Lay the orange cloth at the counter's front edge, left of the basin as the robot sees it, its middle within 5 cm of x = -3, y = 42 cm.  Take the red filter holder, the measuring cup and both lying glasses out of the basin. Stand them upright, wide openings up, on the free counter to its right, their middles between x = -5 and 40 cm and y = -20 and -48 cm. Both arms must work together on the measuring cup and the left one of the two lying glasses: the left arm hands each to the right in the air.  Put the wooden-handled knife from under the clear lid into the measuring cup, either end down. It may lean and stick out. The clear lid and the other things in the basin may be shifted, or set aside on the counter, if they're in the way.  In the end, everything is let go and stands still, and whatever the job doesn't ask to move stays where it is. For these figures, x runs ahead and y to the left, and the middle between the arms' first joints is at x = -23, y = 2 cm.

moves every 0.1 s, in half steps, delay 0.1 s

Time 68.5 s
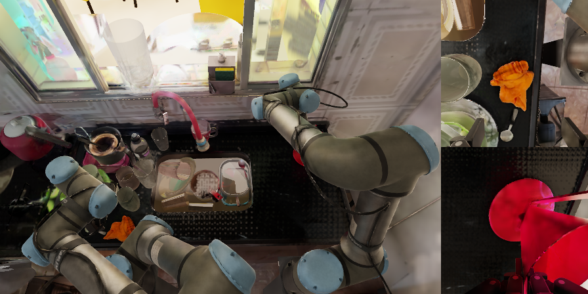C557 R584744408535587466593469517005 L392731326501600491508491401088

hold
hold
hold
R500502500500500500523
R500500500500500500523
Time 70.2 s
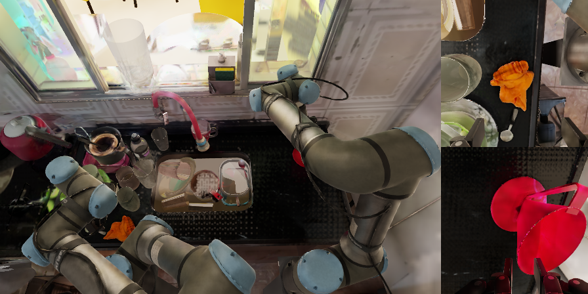C557 R581734408535587466593469517028 L392731326501600491508491401088

R498474492
R499476494
R499484497
R500490500
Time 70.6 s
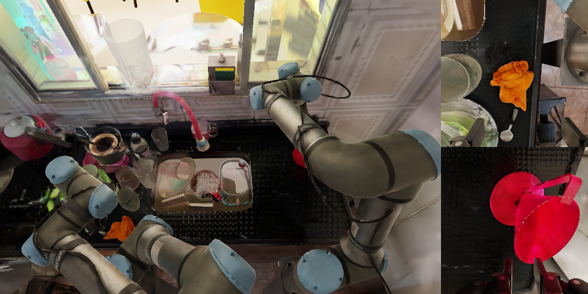C557 R581730407535587466593469517028 L392731326501600491508491401088

R499496502
R499496502
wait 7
L500498507
L501494523502506501500
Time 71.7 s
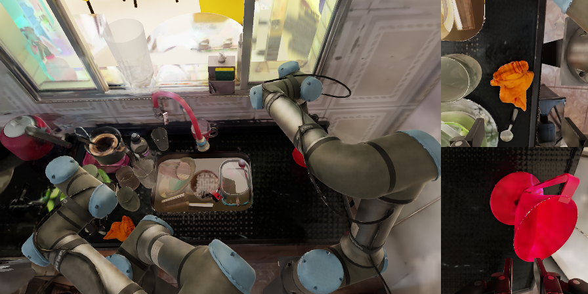C557 R581730407535587466594469517028 L392731326501600491508491401088

L506488551503512499500
L514486578504520498500
L528486604505524496500
L544492623505528496500
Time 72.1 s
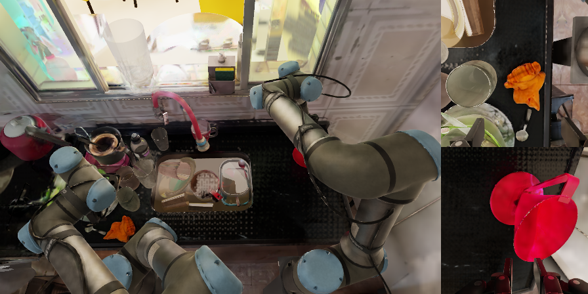C557 R581730407535587466594469517028 L394729338501600493497493400088

L567498639506530495500
L592508646505532493500
L617518644505534493500
L636528635505534493500
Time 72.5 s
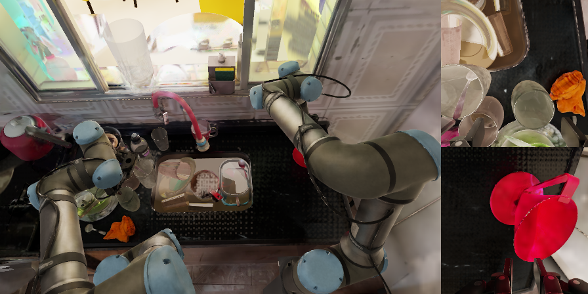C557 R581730407535587466594469517028 L409730364503600496477497403088

L648536616502530494500
L650540596502526494500
L639538574499522494500
L611532550501518496500
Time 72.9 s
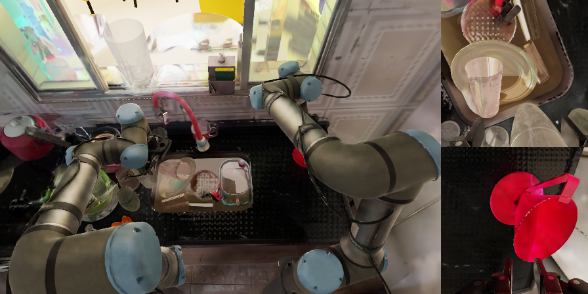C557 R581730407535587466594469517028 L436737383506600497460499408088

L572522530499512497500
L532510510
L508502503
hold
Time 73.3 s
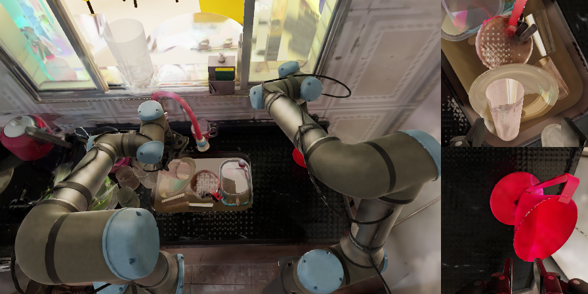C557 R581730407535587466594469517028 L445739386507600496455500411088

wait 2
L497510505
L496518509
L494526513
L494526513
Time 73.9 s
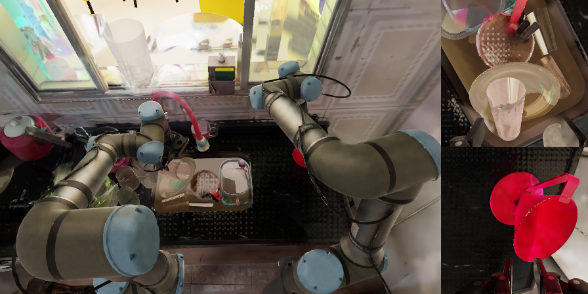C557 R581730407535587466594469517028 L444742388507600496455500411088

L491528513498498499500
L492528512
L492528512
L494526513
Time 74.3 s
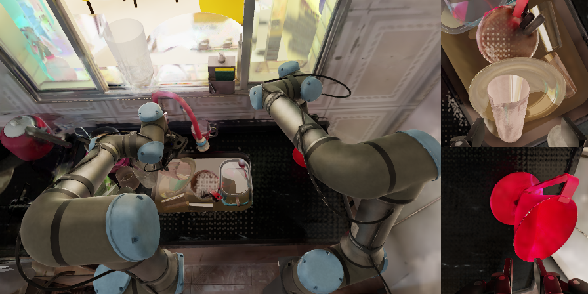C557 R581730407535587466594469517028 L443746390508600496456500410088

L493526514
L493526514
L491526513
L492526512
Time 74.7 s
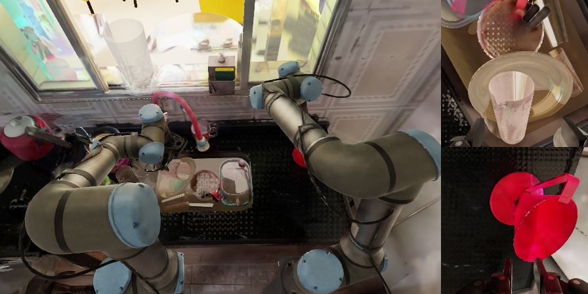C557 R581730407535587466594469517028 L442751393508600496456500410088

L495518507
L495518507
L495516507499500497500
L494518508
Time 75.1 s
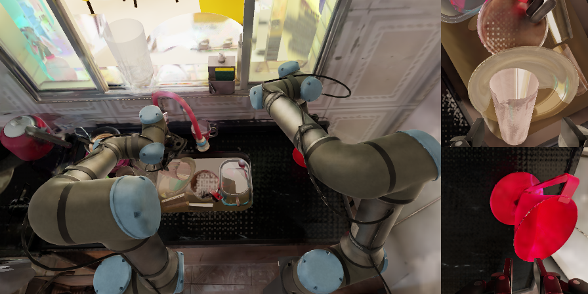C557 R581730407535587466594469517028 L441754394508600496456500410088

L495516507
L495516507
L495514507
L497514505
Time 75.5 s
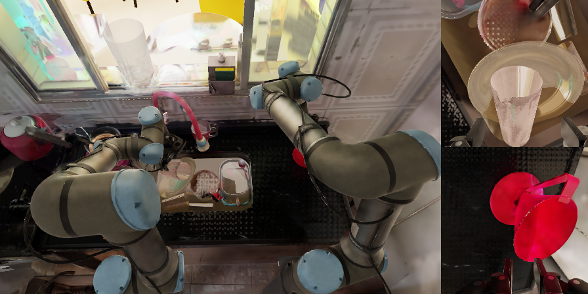C557 R581730407535587466594469517028 L440757395509599496456500410088

L498510503
L498508503
L498508503
L497510505
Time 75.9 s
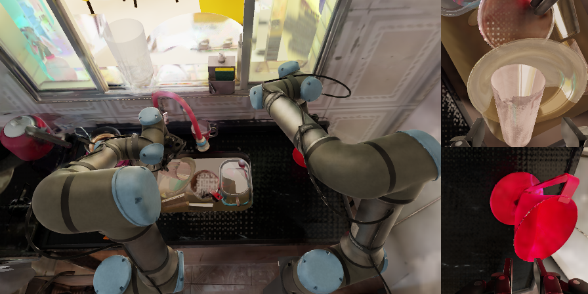C557 R581730407535587466594469517028 L440758396509599496456500410088

L497508505
L497506505
L497506505
L498506503
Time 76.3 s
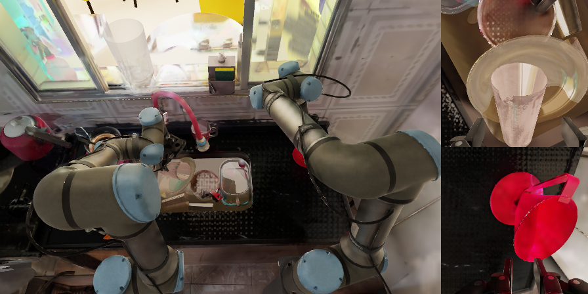C557 R581730407535587466594469517028 L439760397509599495456500410088

L498506503
L498504503
L498506503
L498506503
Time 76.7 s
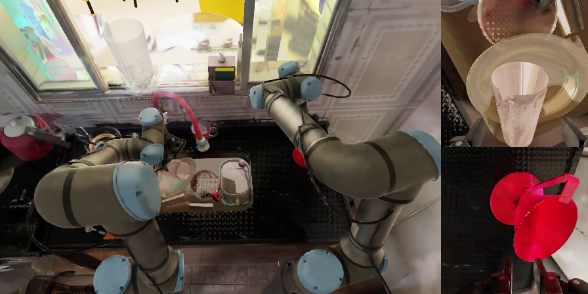C557 R581730407535587466594469517028 L439760397509599495456500410088

L498506503
L498504503
L498504503
L498506503
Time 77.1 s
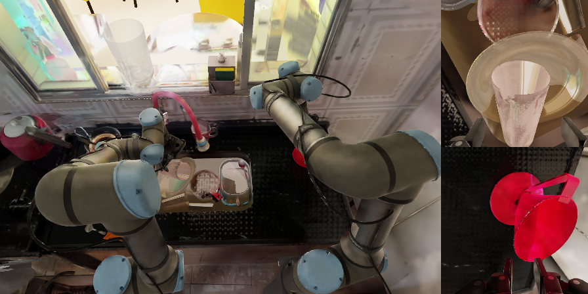C557 R581730407535587466594469517028 L439761397509599495456500410088

L497506505
L498504503
hold
hold
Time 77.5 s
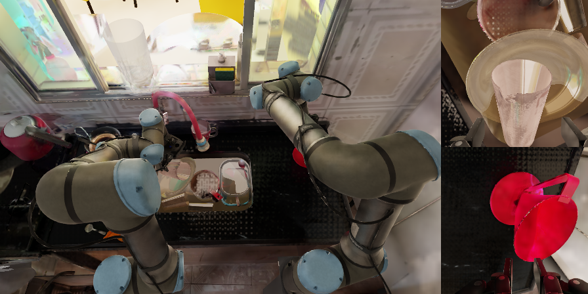C557 R581730407535587466594469517028 L439762398509599495456500410088

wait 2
L502510501
L503520499501502503500
L504528498
L503530495
L502520497
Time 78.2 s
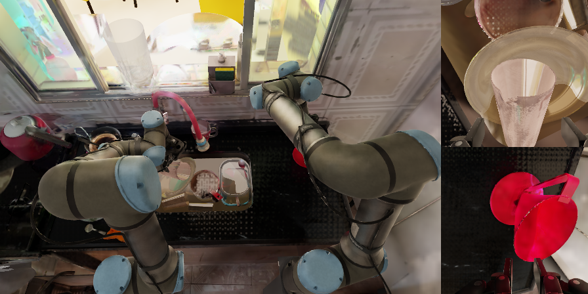C557 R581730407535587466594469517028 L439766398508600496455500411088

L502520497
L502520497
L502522497
L502518497
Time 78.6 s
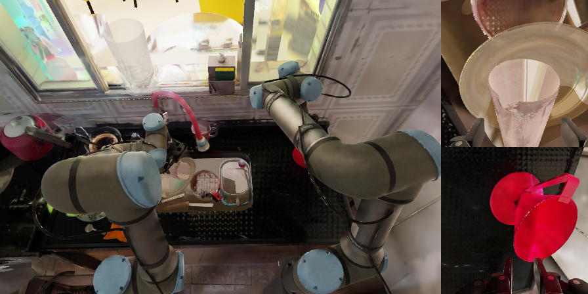C557 R581730407535587466594469517028 L439769398508600496455500411088

L502518497
L502520497
L502514497
L502512497
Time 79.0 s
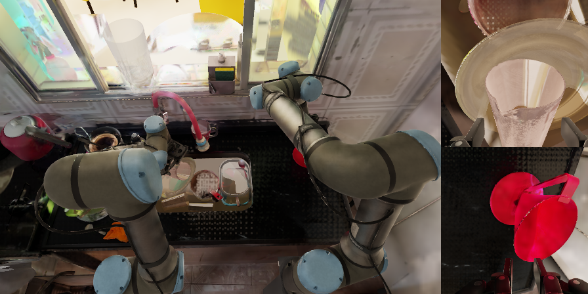C557 R581730407535587466594469517028 L439772398508600496455500411088

L502512497
L502514497
L502514497
L502512497
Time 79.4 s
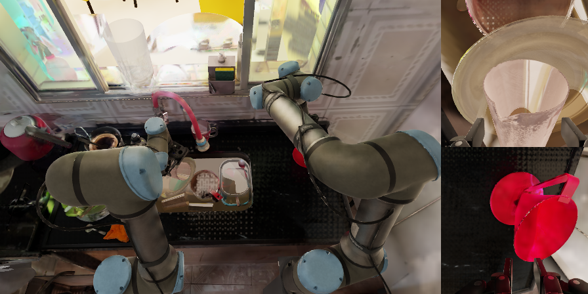C557 R581730407535587466594469517028 L439774398508600496455500411088

L501510498
L501508498
L501508498
L502508497
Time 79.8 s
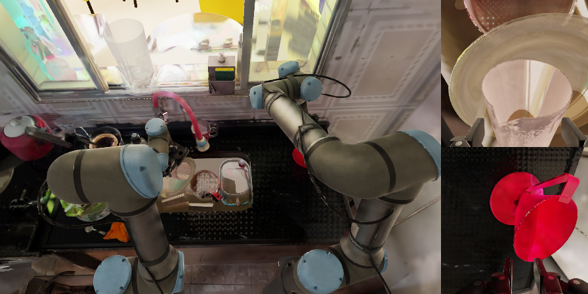C557 R581730407535587466594469517028 L440776398508600496455500411088

L502508497
L502508497
L501508498
L501506498
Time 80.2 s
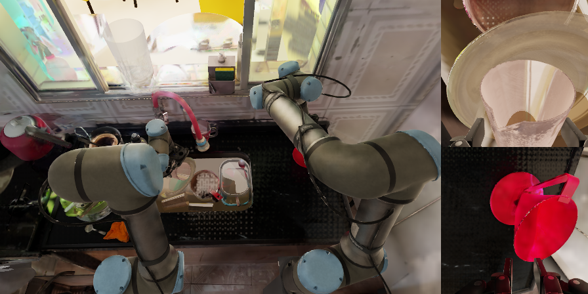C557 R581730407535587466594469517028 L440777398508600496455500411088

L502506497
L501506496
L501506496
L501506498
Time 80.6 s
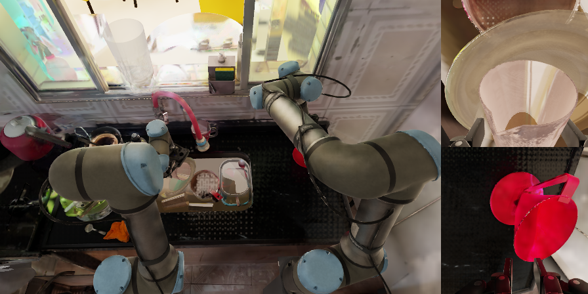C557 R581730407535587466594469517028 L440778398508600496455500411088

L501506498
L501508498500500500460
L501506498502500501460
L502506497500500500460
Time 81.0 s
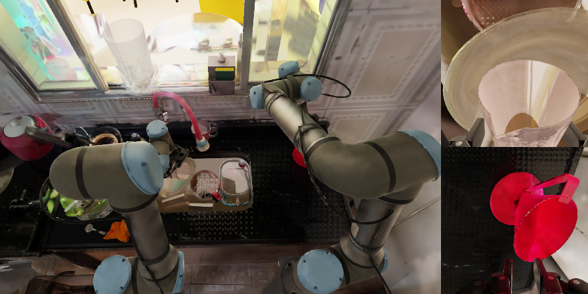C557 R581730407535587466594469517028 L440779398508600496455500411077

L502502497500500500460
L501502496498500499460
L501502496500500500460
L502502497
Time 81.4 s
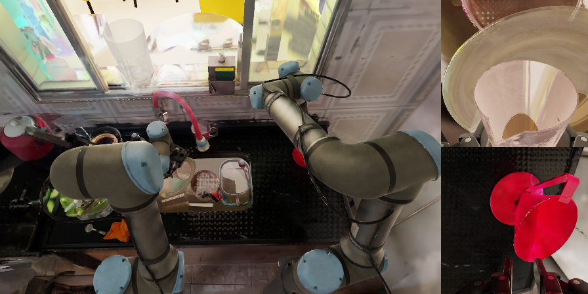C557 R581730407535587466594469517028 L440779398508600496455500411077

L502502497
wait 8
L505492496
L508482496
L511474495
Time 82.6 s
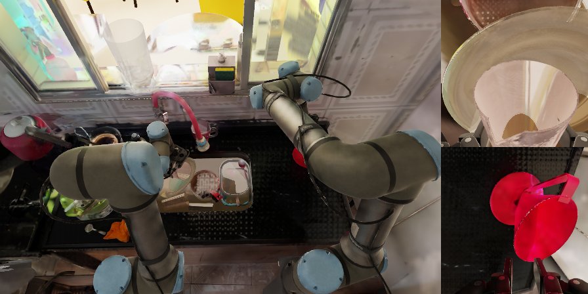C557 R581730407535587466594469517028 L440778397507600496455500411077

L509472497
L509472497
L509470497
L509470497
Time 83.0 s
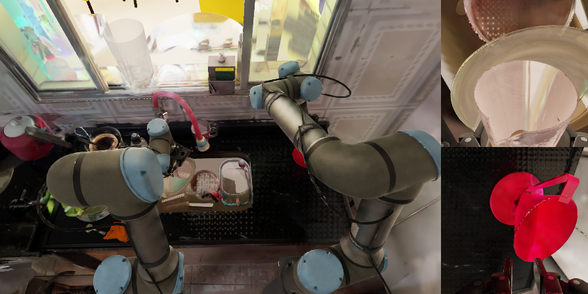C557 R581730407535587466594469517028 L442773397507600496455500411077

L508470496
L507472493
L507472490
L506472487
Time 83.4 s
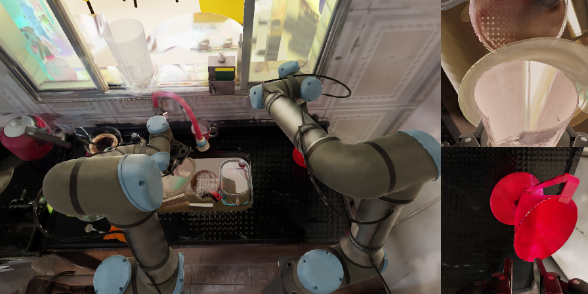C557 R581730407535587466594469517028 L443768396507600496455500411077

L506474485
L505476482
L504478481
L504478481
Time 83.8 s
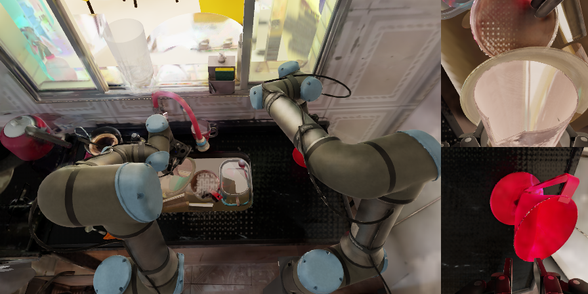C557 R581730407535587466594469517028 L443763393507600497455500411077

L504478481
L502476480
L502476480
L502480480
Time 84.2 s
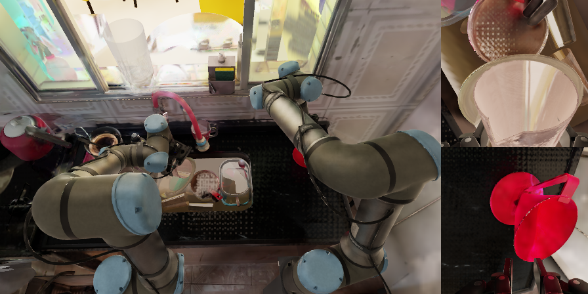C557 R581730407535587466594469517028 L444759390507600497455500411077

L502482482
L502490489
L501496496
hold
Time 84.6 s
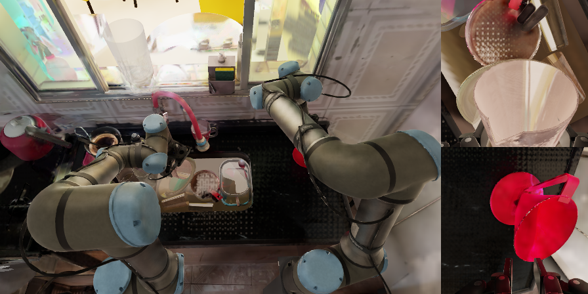C557 R581730407535587466594469517028 L444757388507600497455500411077

hold
L509494494499496497490
L531476480501484488490
L559452460501470477490
L585430440503456468490
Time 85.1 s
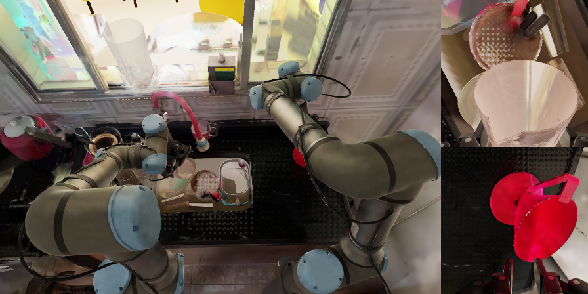C557 R581730407535587466594469517028 L449753385514599498463503407077

L600418428500450461490
L609412419496446456490
L604414419492450456490
L592422423491454460490
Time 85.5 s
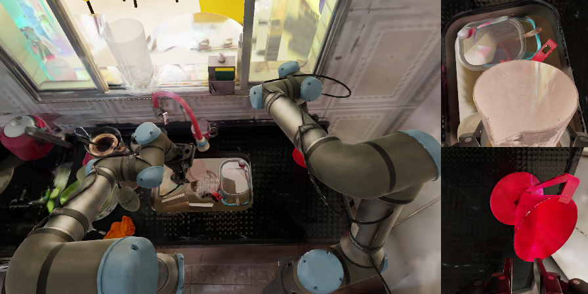C557 R581730407535587466594469517028 L468738371539592505497507400077

L572438438491466467490
L548462458493478478490
L522484481495490489490
L505498493
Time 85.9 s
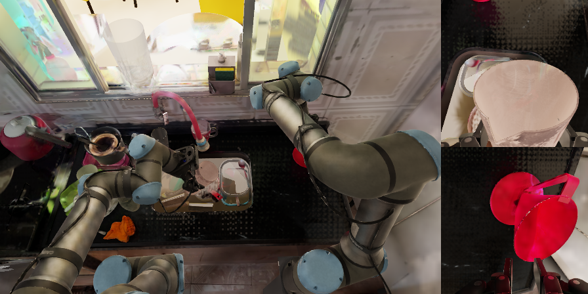C557 R581730407535587466594469517028 L477730363551585508513502401077

hold
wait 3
R489502498501500503500
R463506494506502509500
R419510488515506520500
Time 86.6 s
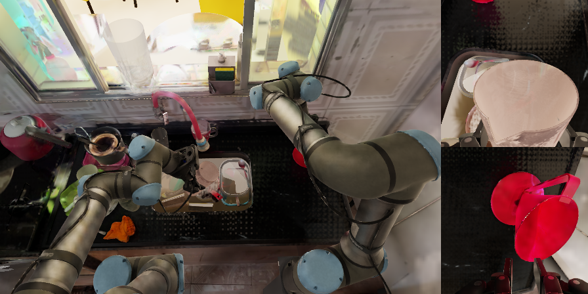C557 R579730407533588467594471517028 L477730362552585508514501401077

R378510479523510530500
R343506470526512540500
R321500457526510547500
R306490444526508554500
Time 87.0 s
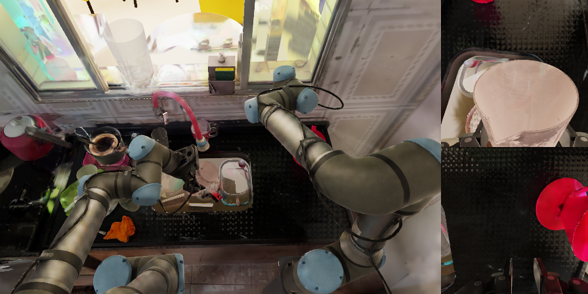C557 R552732402510598480599492507028 L477730362552585508514501401077

R301478429522506559500
R305464412517502563500
R321452397513498562500
R344444388508494559500
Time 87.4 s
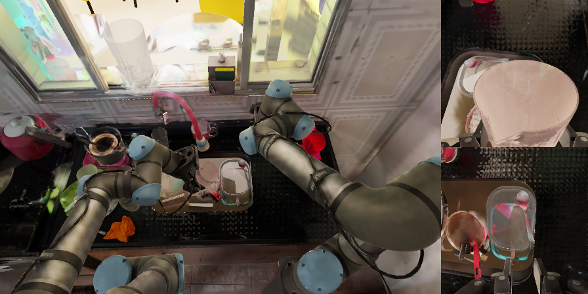C557 R517726387471595492595529507028 L477730362552585508514501401077

R373442388504492554500
R403446397500490546500
R432456415499492536500
R461472444498494520500
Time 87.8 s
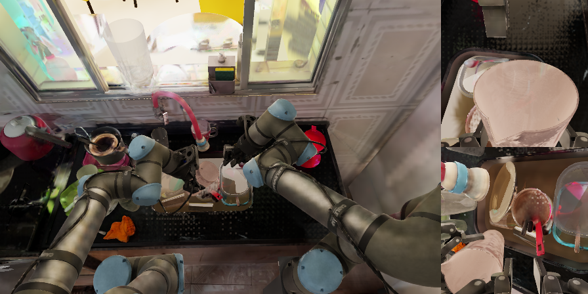C557 R497716368444582491582557512028 L477730362552585508514501401077

R484488474499498509500
R496498495
hold
hold
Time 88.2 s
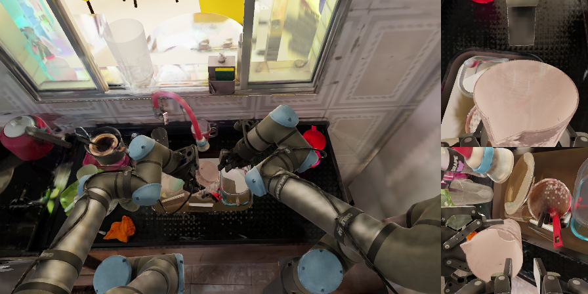C557 R495715365441580490579560513028 L477730362552585508514501401077

hold
R496508499
R489516498501502498500
R491516496
R491514496499504497500
